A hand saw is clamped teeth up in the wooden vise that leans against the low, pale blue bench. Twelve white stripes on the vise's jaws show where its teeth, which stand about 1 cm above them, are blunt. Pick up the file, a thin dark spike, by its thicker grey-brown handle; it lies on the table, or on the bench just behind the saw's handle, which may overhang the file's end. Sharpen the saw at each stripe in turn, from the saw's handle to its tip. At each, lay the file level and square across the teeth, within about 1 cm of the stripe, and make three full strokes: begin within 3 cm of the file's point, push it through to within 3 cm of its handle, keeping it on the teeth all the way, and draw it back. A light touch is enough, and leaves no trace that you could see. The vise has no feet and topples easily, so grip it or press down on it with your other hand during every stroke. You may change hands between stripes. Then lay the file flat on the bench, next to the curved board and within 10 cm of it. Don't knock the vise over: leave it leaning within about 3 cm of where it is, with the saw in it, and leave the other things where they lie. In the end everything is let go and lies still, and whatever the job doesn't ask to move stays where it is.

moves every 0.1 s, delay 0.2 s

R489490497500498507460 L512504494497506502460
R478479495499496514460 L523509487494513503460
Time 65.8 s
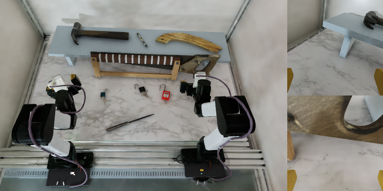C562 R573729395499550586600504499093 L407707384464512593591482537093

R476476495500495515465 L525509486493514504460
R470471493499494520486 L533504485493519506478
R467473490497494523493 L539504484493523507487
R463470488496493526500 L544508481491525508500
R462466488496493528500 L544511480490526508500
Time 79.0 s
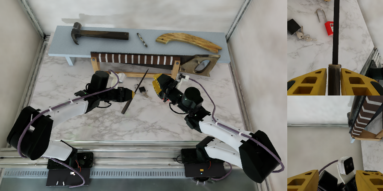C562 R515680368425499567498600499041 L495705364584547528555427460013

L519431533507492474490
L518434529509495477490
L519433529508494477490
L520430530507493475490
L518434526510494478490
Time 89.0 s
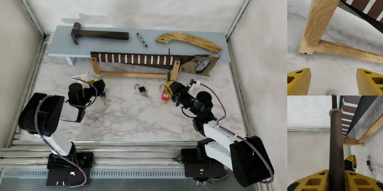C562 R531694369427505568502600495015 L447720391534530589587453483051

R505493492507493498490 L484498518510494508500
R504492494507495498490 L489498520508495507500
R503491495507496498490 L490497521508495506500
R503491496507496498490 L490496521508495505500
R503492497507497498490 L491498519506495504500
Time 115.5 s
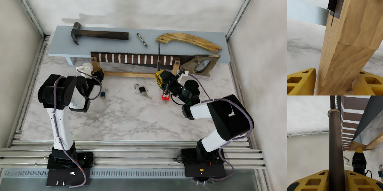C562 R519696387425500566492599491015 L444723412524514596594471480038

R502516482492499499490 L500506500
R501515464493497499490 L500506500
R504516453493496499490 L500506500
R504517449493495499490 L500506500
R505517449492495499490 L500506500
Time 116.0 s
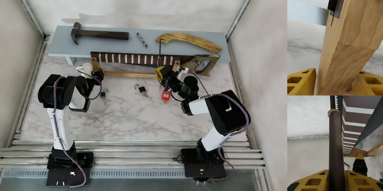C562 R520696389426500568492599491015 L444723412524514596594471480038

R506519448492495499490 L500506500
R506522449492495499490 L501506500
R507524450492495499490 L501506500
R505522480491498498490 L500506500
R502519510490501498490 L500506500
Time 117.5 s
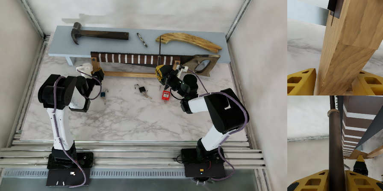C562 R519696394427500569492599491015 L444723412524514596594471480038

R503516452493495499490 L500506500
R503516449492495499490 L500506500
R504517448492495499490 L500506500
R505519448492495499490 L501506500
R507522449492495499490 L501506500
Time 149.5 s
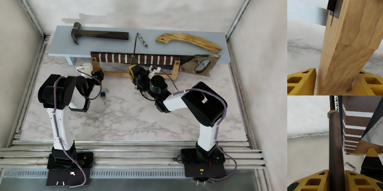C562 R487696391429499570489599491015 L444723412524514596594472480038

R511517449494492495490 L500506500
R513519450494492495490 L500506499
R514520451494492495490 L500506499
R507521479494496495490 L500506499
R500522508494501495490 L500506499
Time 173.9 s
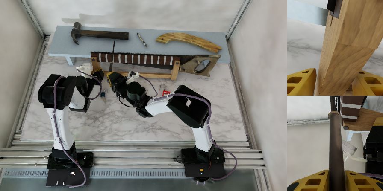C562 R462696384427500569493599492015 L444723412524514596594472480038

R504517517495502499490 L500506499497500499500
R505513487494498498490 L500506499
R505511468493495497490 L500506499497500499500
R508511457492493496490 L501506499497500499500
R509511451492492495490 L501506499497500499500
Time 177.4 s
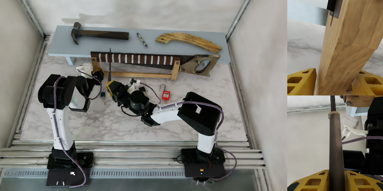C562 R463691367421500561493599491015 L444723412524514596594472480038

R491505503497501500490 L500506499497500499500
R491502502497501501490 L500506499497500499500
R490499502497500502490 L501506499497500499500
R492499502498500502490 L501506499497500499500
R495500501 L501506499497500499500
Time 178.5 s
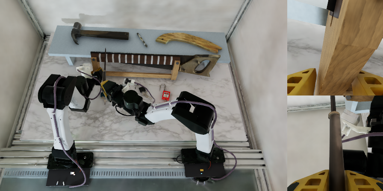C562 R457693367421501561494599490015 L444723412524514596594472480038

L500506499497500499500
L501506499497500499500
L501506499497500499500
L501506499497500499500
L500506499497500499500
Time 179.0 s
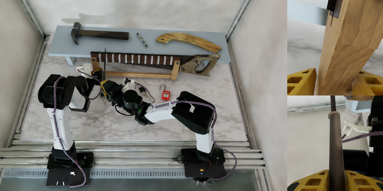C562 R457692367421501561492599489015 L444723412524514596594472480038

L499506499497500499500
R504513500498501497490 L500506499497500499500
R507526500496501494490 L500506499497500499500
R508532500495501492490 L501506499497500499500
R508536499493501491490 L500506499497500499500
R505528513495503494490 L501506499497500499500
R502525528496505495490 L500506499497500499500
R499523533496506496490 L500506499497500499500
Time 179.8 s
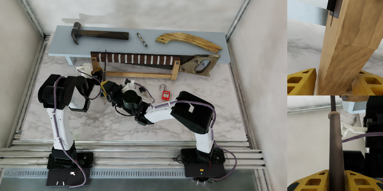C562 R457694368421503562494599488015 L444723412524514596594472480038

R499524541496507497490 L500506499497500499500
R500524543496507497490 L501506499497500499500
R498525545496507497490 L501506499497500499500
R500524547497508498490 L500506499497500499500
R502523547497508498490 L500506499497500499500
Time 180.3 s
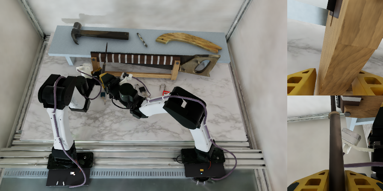C562 R454695381426500567491599490015 L444723412524514596594472480038

R503523545498507498490 L500506499497500499500
R505519516497503496490 L501506499497500499500
R506515488496498495490 L500506499
R506512467495495494490 L500506499497500499500
R508512455495493493490 L500506499497500499500
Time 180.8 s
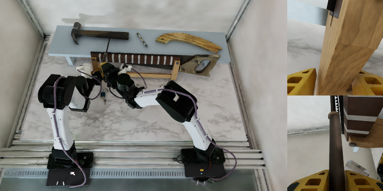C562 R453696396432496573486599493015 L444723412524514596594472480038

R508512448494492493490 L501506499497500499500
R510512448494492493490 L501506499497500499500
R514513449494492492490 L500506499497500499500
R517513451494492493490 L500506499497500499500
R518514452493492493490 L500506499497500499500
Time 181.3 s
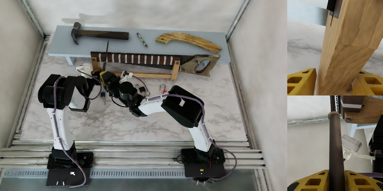C562 R455695380426500567491599490015 L444723412524514596594472480038

R510517481494497494490 L501506499497500499500
R502520509494501495490 L500506499497500499500
R498522528495505496490 L500506499497500499500
R495523540496506497490 L500506499497500499500
R497525545496507497490 L501506499497500499500
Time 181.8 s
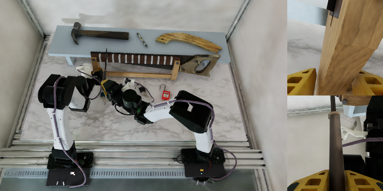C562 R456694371423502563493599489015 L444723412524514596594472480038

R499525547497507497490 L501506499497500499500
R500524546497507498490 L500506499497500499500
R501523546497507498490 L500506499497500499500
R502523544498507498490 L500506499497500499500
R504519515497502496490 L500506499497500499500
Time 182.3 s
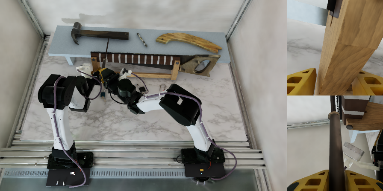C562 R453695389429498570488599491015 L444723412524514596594472480038

R505515487496498495490 L500506499497500499500
R505512467495495494490 L500506499497500499500
R509512455494493493490 L501506499497501499500
R509512448494492492490 L501506499497500499500
R510512448494492492490 L501506499497500499500
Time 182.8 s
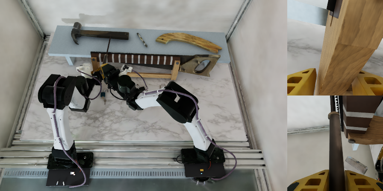C562 R454696392431497572487599492015 L444723412524514596594472480038

R513512450494492492490 L501506499497500499500
R516513451493492493490 L500506499497500499500
R518514452493492493490 L500506499497500499500
R511517480494497494490 L500506499497500499500
R503520509495501495490 L500506499497500499500
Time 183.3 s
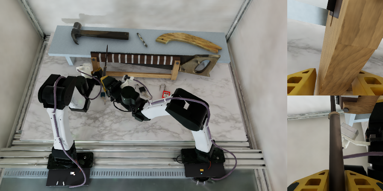C562 R456695373424501565493599489015 L444723412524514596594472480038

R498522529495504496490 L500506499497500499500
R495523540496506497490 L500506499497500499500
R497524545496507497490 L501506499497500499500
R498524545497506497490 L501506499497500499500
R499524545497506498490 L501506499497500499500
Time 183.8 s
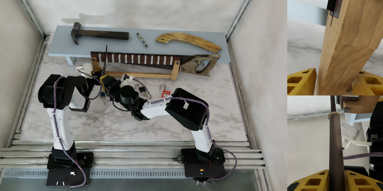C562 R455695377425501566492599489015 L444723412524514596594472480038

R501523546497506498490 L500506499497500499500
R501523544498506498490 L500506499497500499500
R503519515497502496490 L500506499497500499500
R503515485496497495490 L500506499497500499500
R504512465496494494490 L500506499497500499500
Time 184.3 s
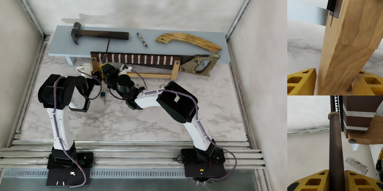C562 R453696395432496573486599492015 L444723412524514596594472480038

R507512454495492493490 L500506499497500499500
R508512447494491492490 L501506499497500499500
R510512447494491492490 L501506499497500499500
R513512449494491492490 L501506499497500499500
R515513450494491492490 L500506499497500499500
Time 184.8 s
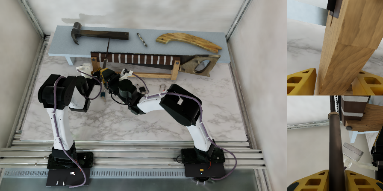C562 R454695385428499570489599491015 L444723412524514596594472480038

R517514451494492493490 L500506499497500499500
R511495466497494498490 L500506499497500499500
R506477480501496504490 L500506499497500499500
R497480493501498504490 L500506499497500499500
R492483497501499503490 L500506499497500499500
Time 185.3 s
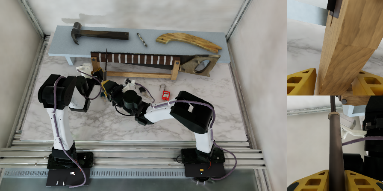C562 R457695368422503563494599488015 L444723412524514596594472480038

R487485498 L501506499497500499500
R485489498 L501506499497500499500
R488499499500500500490 L501506499497500499500
R490508499 L500506499497500499500
R491508500499500497490 L500506499497500498500
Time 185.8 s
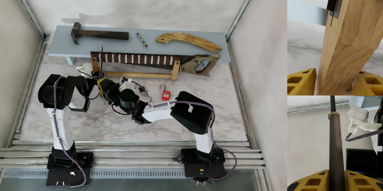C562 R453689368421499562490599490015 L444723412524514596594472480038

R491505500 L500506499497500499500
R491503500 L500506499497500499500
R493503499 L500506499497500499500
R495504498 L500506499497500498500
R498503498 L501506499497500498500
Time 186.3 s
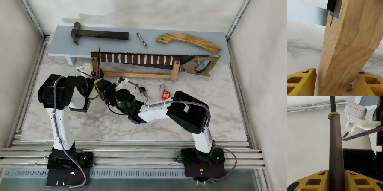C562 R450691368422500562492599489015 L444723412524514596594472480038

R499502499 L501506499497500499500
L501506499497500499500
L500506499497500498500
L500506499497500499500
L500506499497500499500
L501506499497500498500
L500506499497500498500
L500506499497500499500
L500506499497500499500
L501506499497501499500
L501506499497501498500
R504514500498500496490 L501506499497500498500
R509529500497501492490 L500506499497500499500
R509530500497501492490 L500506499497500499500
R510535500495501492490 L501506499497500498500
R509536499494501491490 L501506499497500498500
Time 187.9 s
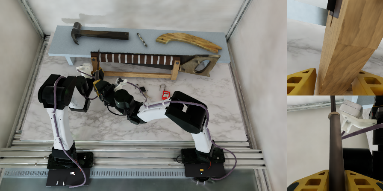C562 R449693368422503562494599488015 L444723412524514596594472480038

R505531513495503493490 L501506499497500499500
R502526527496505495490 L500506499497500499500
R499522535496506497490 L500506499497500498500
R499523544496507498490 L500506499497500498500
R501523548496508499490 L501506499497500499500
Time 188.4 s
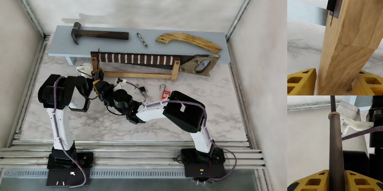C562 R448695370422503563495599489015 L444723412524514596594472480038

R500524549496508499490 L501506499497500499500
R501523548496508500490 L500506499497500498500
R502522548497508500490 L500506499497500498500
R504522547497507500490 L500506499497500498500
R506518519496503498490 L501506499497500499500
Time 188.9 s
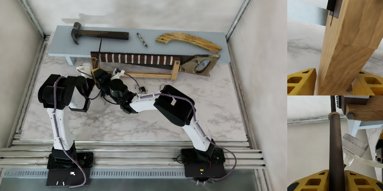C562 R445696388429498570490599492015 L444723412524514596594472480038

R508514491495499496490 L501506499497500498500
R506511469495496495490 L501506499497500498500
R509511457494494494490 L500506499497500498500
R510511450493492493490 L500506499497500499500
R512510450493492493490 L500506499497500499500
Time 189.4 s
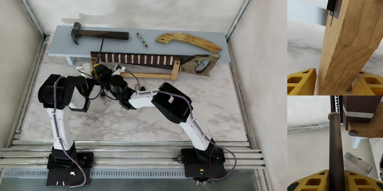C562 R445696392431497572488599493015 L444723412524514596594472480038

R515511452493492493490 L501506499497500498500
R517511452492492493490 L501506499497500498500
R518512453492493494490 L500506499497500498500
R511515481493497495490 L500506499497500498500
R503519510494501497490 L500506499497500498500
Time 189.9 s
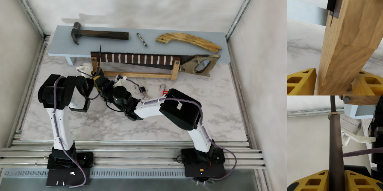C562 R448695373424502565495599491015 L444723412524514596594472480038

R500521531494505498490 L501506499497501498500
R497522543495507499490 L501506499497500498500
R498523548496507499490 L501506499497500499500
R499524549496507499490 L500506499497500499500
R501523549496507499490 L500506499497500498500
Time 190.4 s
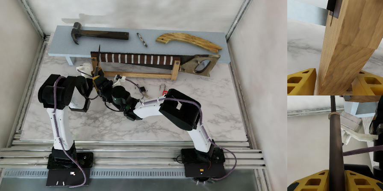C562 R446695377425501566493599490015 L444723412524514596594472480038

R502522548497507500490 L500506499497500498500
R503522546497507499490 L501506499497500498500
R504518517496502498490 L501506499497500499500
R506514488495498496490 L501506499497500498500
R506511469495495495490 L500506499497500498500
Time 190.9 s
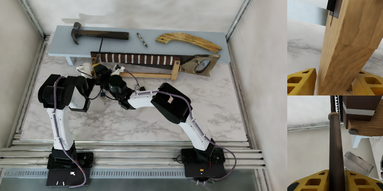C562 R444696395432496573487599493015 L444723412524514596594472480038

R509511457494493494490 L500506499497500498500
R509511450493492493490 L500506499497500498500
R511510449493492493490 L501506499497500498500
R514511450493492493490 L501506499497500498500
R517511452492492493490 L501506499497500498500
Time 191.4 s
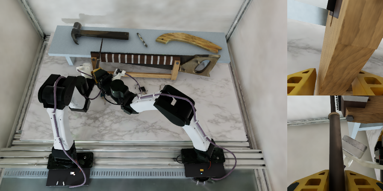C562 R446696384428499569491599492015 L444723412524514596594472480038

R519512454492493494490 L500506499497500498500
R511515483493497495490 L500506499497500498500
R504519511494501497490 L500506499497500498500
R500520531495505497490 L501506499497501498500
R497522542495506498490 L501506499497501498500
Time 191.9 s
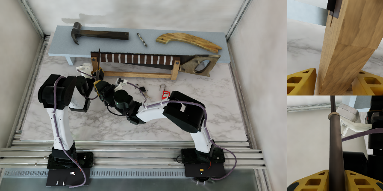C562 R449695369423503563496599490015 L444723412524514596594472480038

R498523548496507499490 L501506499497500498500
R499524548496507499490 L500506499497500499500
R500523548497507499490 L500506499497500499500
R501522548497506499490 L500506499497500498500
R503522546498506499490 L501506499497500498500
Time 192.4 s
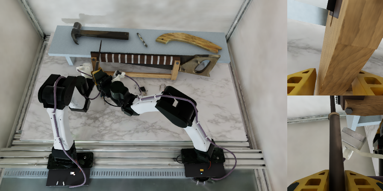C562 R445696385428499570490599491015 L444723412524514596594472480038

R504518517497502497490 L501506499497500498500
R505514488496497496490 L501506499497500498500
R505511468495494495490 L500506499497500498500
R507511455494492494490 L500506499497500498500
R508510448493491493490 L500506499497500498500
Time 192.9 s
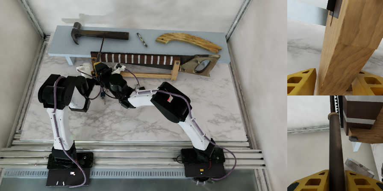C562 R446696395432496574487599494015 L444723412524514596594472480038

R510510448493491493490 L501506499497500498500
R513510450493492493490 L501506499497500498500
R516511452493492493490 L501506499497500498500
R518512454492492494490 L500506499497500498500
R515512467493494495490 L500506499497500498500
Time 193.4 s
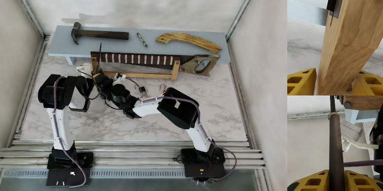C562 R447696377425501567494599491015 L444723412524514596594472480038

R509493482496496500490 L500506499497500498500
R505474493500498505490 L501506499497500498500
R503468497501499507490 L501506499497500498500
R501462498502499508490 L501506499497500498500
R500463498502499508490 L500506499497500498500
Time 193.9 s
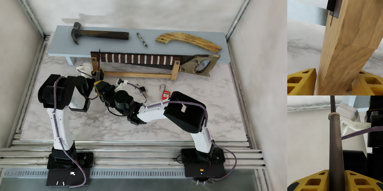C562 R449695368422504563496599489015 L444723412524514596594472480038

R501464498502499508490 L500506499497500498500
R503470497501499507490 L500506499497500498500
R504473497501499506490 L501506499497501498500
R504472497501499506490 L501506499497500498500
R504473497501499506490 L501506499497500498500
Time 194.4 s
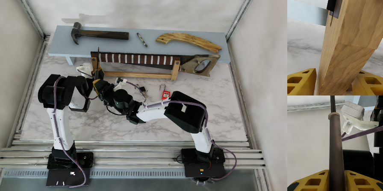C562 R448693369422502563494599490015 L444723412524514596594472480038

R504475497501499506490 L500506499497500498500
R503482498501499504490 L500506499497500498500
R501493499 L501506499497500498500
L501506499497501498500
R500503500 L501506499497500498500
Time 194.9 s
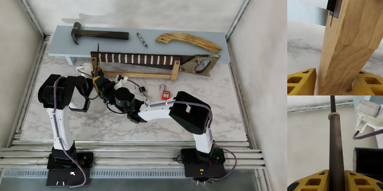C562 R450685368422497563489599491015 L444723412524514596594472480038

R500503500 L501506499497500498500
R500503500 L500506499497500498500
R500503500 L500506499497500498500
R500503500 L500506499497500498500
R500503500 L501506499497501498500
R500503500 L501506499497500498500
R500503500 L501506499497500498500
R500503500 L500506499497500498500
R508512508503498492490 L500506499497500498500
R517521516505497484490 L501506499497500498500
R523523521510496477490 L501506499497500498500
R528519526513496474490 L501506499497500498500
R524504524516495474490 L500506499497500498500
